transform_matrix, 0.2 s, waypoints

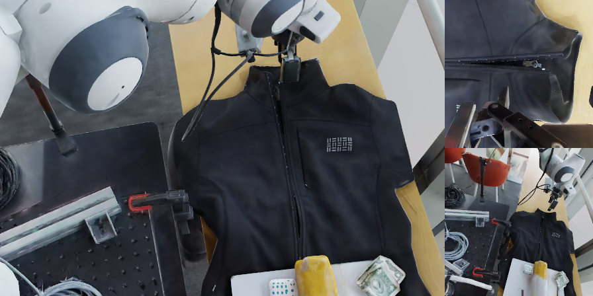R 585 404 127, 1 0 -100, 5 100 0, 88. Camera 368 -222 1113, 6 42 -91, 99 -15 0
matrix: -0.999 0.051 0.009 0.585 0.051 0.999 0.001 0.404 -0.009 0.002 -1.000 0.127; gripper: 0.088

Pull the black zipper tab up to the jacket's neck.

matrix: -0.998 0.060 -0.005 0.578 0.060 0.998 0.002 0.398 0.005 0.001 -1.000 0.137
